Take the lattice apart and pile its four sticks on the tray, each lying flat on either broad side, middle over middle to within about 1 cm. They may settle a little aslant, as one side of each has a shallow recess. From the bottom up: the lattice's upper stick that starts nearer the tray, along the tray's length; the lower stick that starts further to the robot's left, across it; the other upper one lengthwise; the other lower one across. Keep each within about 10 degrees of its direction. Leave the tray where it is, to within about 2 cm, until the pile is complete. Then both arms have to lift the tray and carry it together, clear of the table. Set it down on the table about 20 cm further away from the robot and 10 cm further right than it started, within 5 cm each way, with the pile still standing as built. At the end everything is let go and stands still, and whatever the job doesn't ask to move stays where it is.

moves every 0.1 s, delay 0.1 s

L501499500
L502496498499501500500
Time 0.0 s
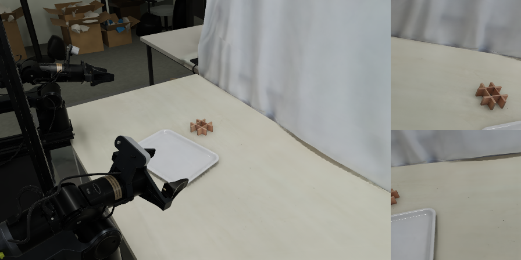C534 R490612387565524572569521431100 L432610503589523539543480412100

L505492497499503499500
L509486495497504498500
L514477494497505497500
L518469493496506495500
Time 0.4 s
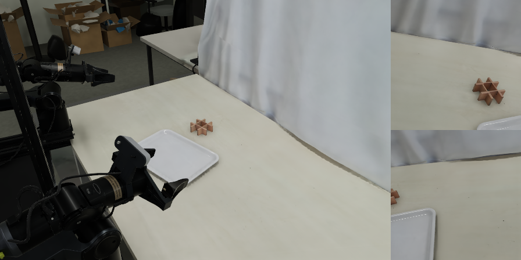C534 R490612387565524572569521431100 L434610502590525536542479412100

L523465493495507494500
L527463493494506494500
L532462494493506493500
L536462496492505493500
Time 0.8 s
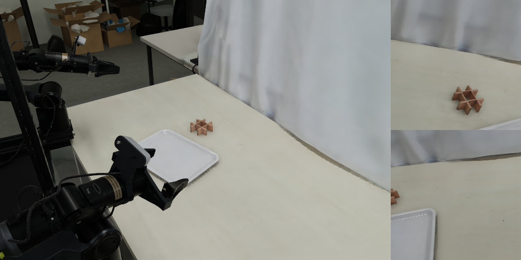C534 R490612387565524572569521431100 L442601500593525528534472410100

L541463498492504494500
L546466500492502495500
L551471501492501496500
L556477502492499496500
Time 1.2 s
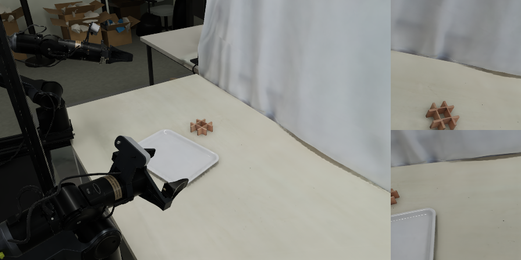C534 R490612387565524572569521431100 L453593499594525523531465412100

L559485503493497498500
L561493505495494500500
L561503506496492502500
L560514506498490504500
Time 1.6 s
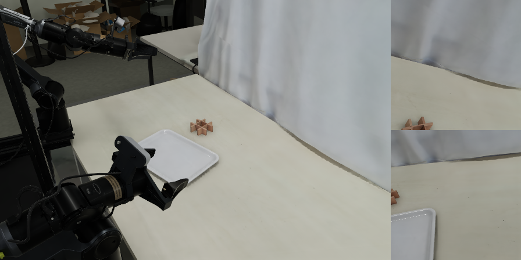C534 R490612387565524572569521431100 L475592500593530523534457417100

L559524504499490506500
L555531501501489507500
L550539499502489508500
L544546497504489510500
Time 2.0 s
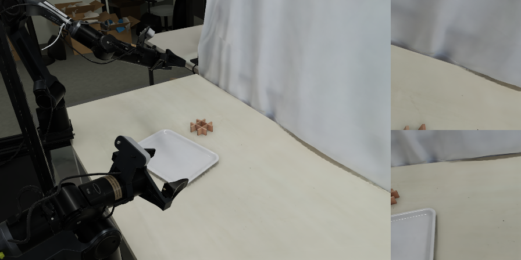C534 R490612387565524572569521431100 L491602500587539531546460421100

L537551496505489511500
L530554495507489512500
L523555494508489512500
L516554493508490512500
